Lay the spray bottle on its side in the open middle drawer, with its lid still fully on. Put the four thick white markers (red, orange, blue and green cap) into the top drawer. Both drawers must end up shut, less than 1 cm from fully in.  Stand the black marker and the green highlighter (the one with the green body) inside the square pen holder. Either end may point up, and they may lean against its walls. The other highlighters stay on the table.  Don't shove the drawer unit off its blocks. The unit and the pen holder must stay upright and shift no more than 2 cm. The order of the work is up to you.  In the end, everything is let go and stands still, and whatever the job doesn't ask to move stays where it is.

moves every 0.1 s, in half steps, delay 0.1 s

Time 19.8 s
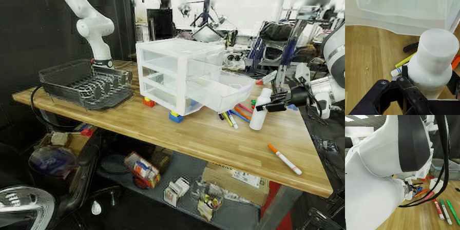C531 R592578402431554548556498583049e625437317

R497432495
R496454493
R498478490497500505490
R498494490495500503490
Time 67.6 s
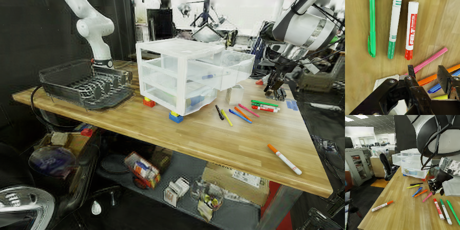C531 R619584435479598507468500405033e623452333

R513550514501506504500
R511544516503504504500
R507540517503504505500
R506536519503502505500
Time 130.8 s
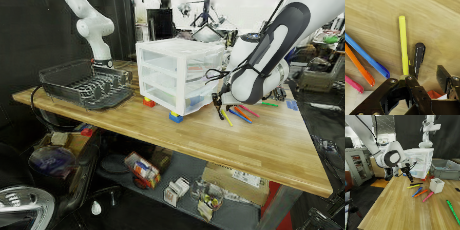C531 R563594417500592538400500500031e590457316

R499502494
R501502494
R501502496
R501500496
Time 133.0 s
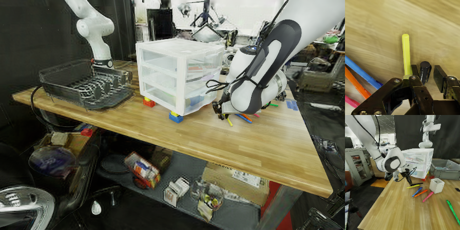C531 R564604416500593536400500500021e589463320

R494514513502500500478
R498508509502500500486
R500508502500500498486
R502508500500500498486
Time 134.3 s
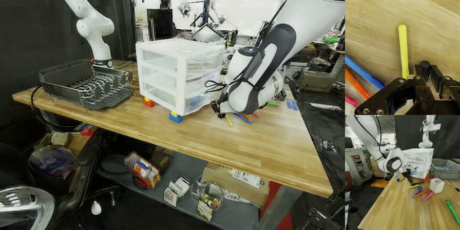C531 R563602419500592539400500500014e589463320

R513428453
R515452452494500499490
R518470458493500497490
R521478463493500495490
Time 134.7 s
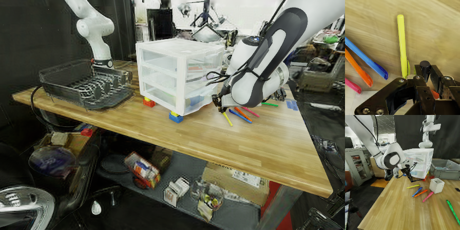C531 R563595418498592540400499499014e590458317

R518480468493500497490
R513478471495500497490
R508480478
R504484487
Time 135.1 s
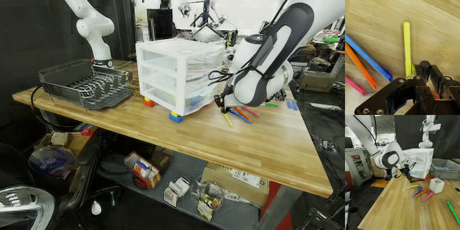C531 R564594415500592538400500499014e591456316

R501492494
hold
R501504506
R502506508
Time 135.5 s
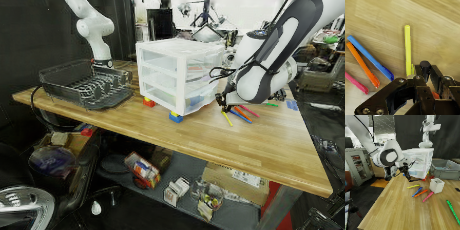C531 R565592412500593537400500499014e592453314

R500506508
R497506507
R497506507
R497506507
R497506507
R497506507
R497504507
R496502509
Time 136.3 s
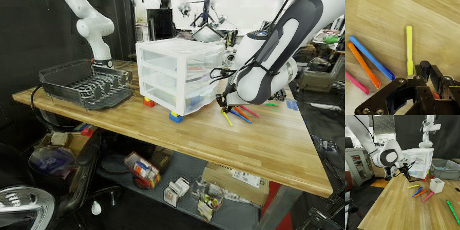C531 R565593412500593537400501499014e592454314

R495500507
R497500507
R499500504
hold
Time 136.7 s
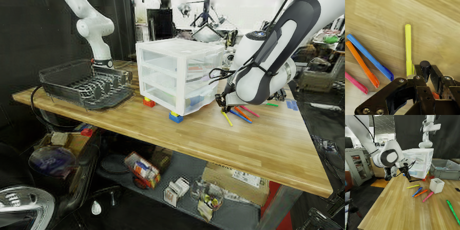C531 R565593413500593538400501499014e591454314

hold
hold
hold
hold
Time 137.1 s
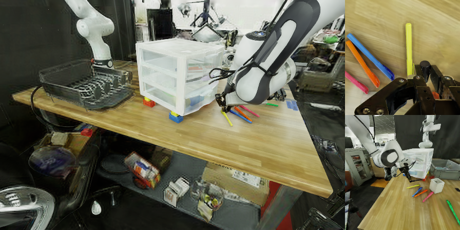C531 R565593414500593538400501499014e592454315

hold
R511456504494514509490
R524412509489526518490
R534386516483536526490
R535370513478542531490
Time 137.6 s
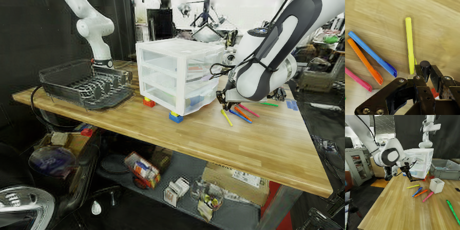C531 R567587417499593537401495509014e596451315

R528382509476544533490
R517402505476544535490
R509428502478544535490
R501448504478544535490
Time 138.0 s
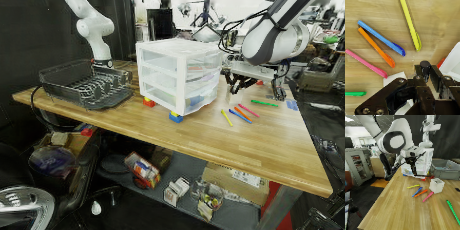C531 R573572422492595531406483529014e606443315

R500462508478542535490
R498466513478542535490
R499466516481542536490
R499466516481542538490
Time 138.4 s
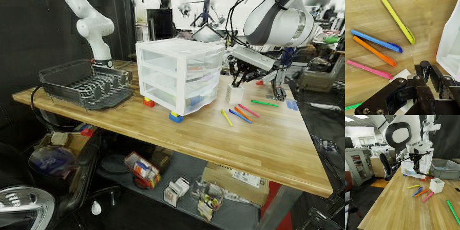C531 R575567426483595527419471551014e612441316

R497464517481542538490
R497464515482540540490
R495464517482540540490
R495464517484540542490
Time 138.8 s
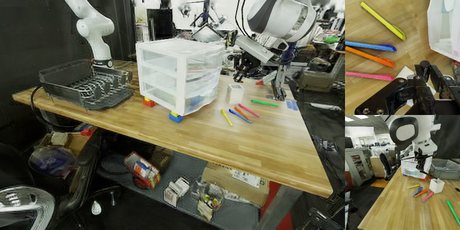C531 R578563433471592526441461571014e617441319

R495464517484540542490
R493464518484540542490
R493464518484540542490
R492464520486540542490
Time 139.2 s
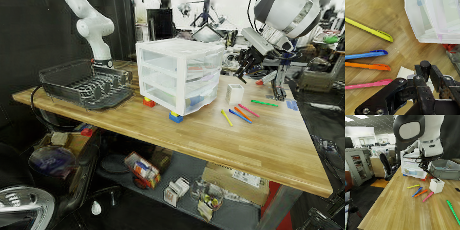C531 R580559438461587529466457584014e620441321

R492466522486538542490
R492466522486538544490
R493468524486538544490
R495468525488540543490
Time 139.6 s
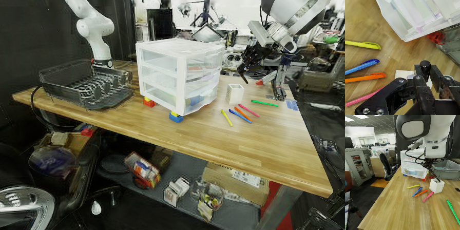C531 R583555442452581534493457590014e624442323

R493470528488540543490
R492472530488540543490
R492474530488540543490
R493476534488540543490
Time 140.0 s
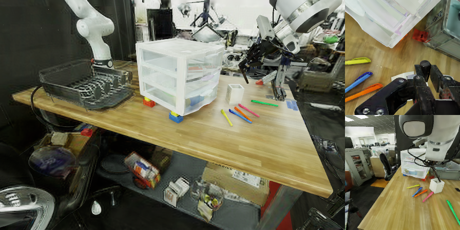C531 R585551447446573542520463591014e627442324

R493478536488538543490
R493480538488538543490
R491482538489538545490
R492484540491540545490
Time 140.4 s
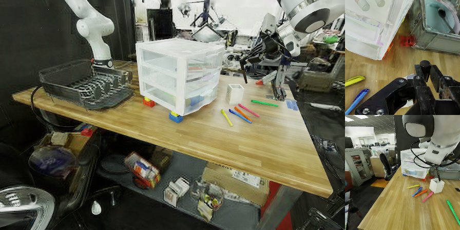C531 R587549453443565550545473585014e629443325

R490488541490536543490
R487494539492532540490
R487496535494528534490
R483498530496522529490
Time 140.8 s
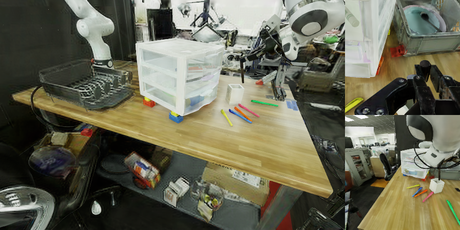C531 R588548458442556558563487576014e630445328

R483500526497518527490
R483500526497516525490
R483500526499516525490
R484498524498514523490
